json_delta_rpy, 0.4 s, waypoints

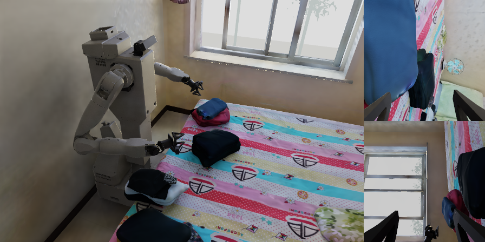R 421 -143 286, 66 75 1, 1 0 -100, 63. L 316 636 208, 85 -41 -31, 28 -14 95, 68. Camera 889 -1452 1375, -28 78 -56, 94 34 0

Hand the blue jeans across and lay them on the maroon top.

{"done": true}
